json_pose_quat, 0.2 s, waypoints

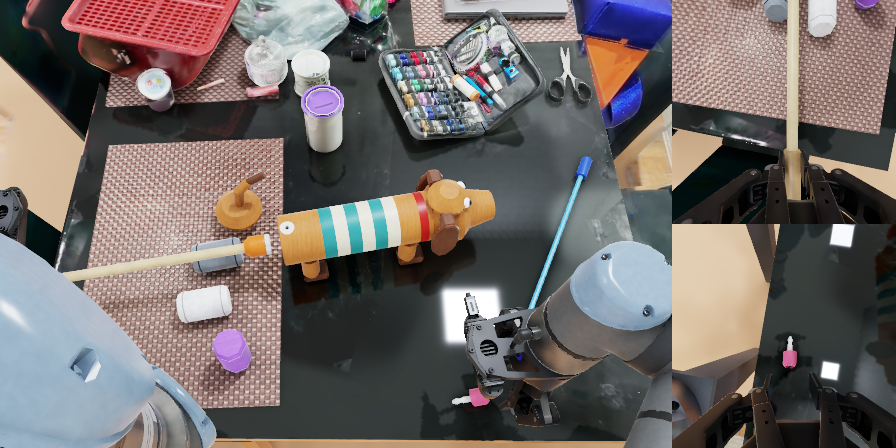R 197 -198 63, -4 14 -99, 99 17 -1, 48. L 329 441 83, 3 -14 -99, -98 -19 0, 21. Camera 1 -7 854, 48 3 -88, 1 -100 -2
{"right": {"position": [0.197, -0.198, 0.063], "rotation": [0.060, -0.645, -0.761, -0.043], "gripper": 0.048}, "left": {"position": [0.329, 0.441, 0.083], "rotation": [0.045, 0.770, -0.634, 0.054], "gripper": 0.021}}

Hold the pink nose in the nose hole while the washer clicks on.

{"right": {"position": [0.197, -0.200, 0.067], "rotation": [0.099, -0.638, -0.759, -0.086]}, "left": {"rotation": [0.045, 0.770, -0.633, 0.058], "gripper": 0.001}}
